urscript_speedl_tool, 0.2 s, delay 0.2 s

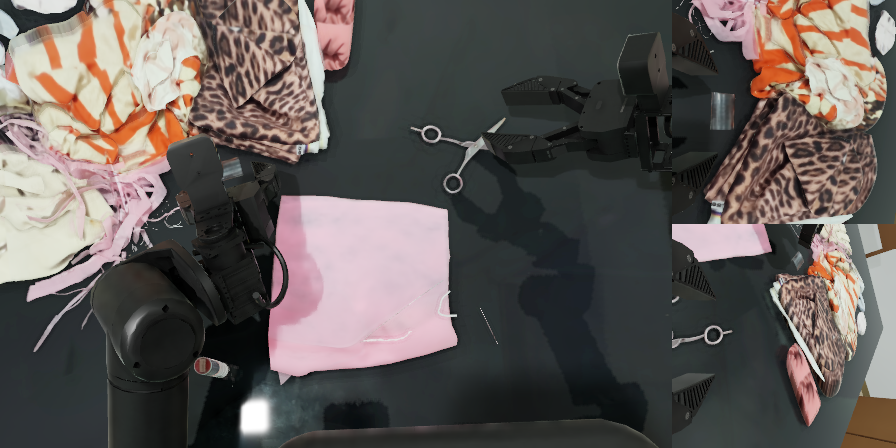R 215 712 358, -75 58 31, 45 10 89, 70. L -148 750 285, -21 77 61, 94 0 33, 74. Camera 815, 0 96 28, 100 0 0

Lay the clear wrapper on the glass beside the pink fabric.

speedl(in_tool([0.000, 0.000, 0.000, 0.00, 0.00, 0.00]), a=5) # right
rq_move(89) # right
speedl(in_tool([0.030, -0.005, 0.115, -0.04, -0.05, 0.08]), a=5) # left
rq_move(102) # left
